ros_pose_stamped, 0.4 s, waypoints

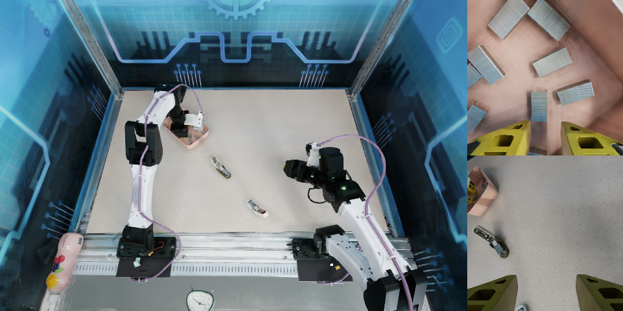R 245 -197 157, 63 46 -62, 13 -86 -50, 42. L 472 217 31, -2 -12 -99, -100 0 2, 22. Camera -169 -1 944, 50 1 -86, 1 -100 0
right_pose: {position: {x: 0.2454, y: -0.1973, z: 0.1573}, orientation: {x: -0.901, y: 0.029, z: -0.341, w: 0.267}}
right_gripper: {position: 0.0417}
left_pose: {position: {x: 0.4720, y: 0.2165, z: 0.0313}, orientation: {x: 0.704, y: -0.707, z: 0.035, w: 0.052}}
left_gripper: {position: 0.0222}

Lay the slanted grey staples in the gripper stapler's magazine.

right_gripper: {position: 0.0423}
left_pose: {position: {x: 0.4780, y: 0.2126, z: 0.0248}, orientation: {x: 0.701, y: -0.711, z: 0.047, w: 0.041}}
left_gripper: {position: 0.0219}
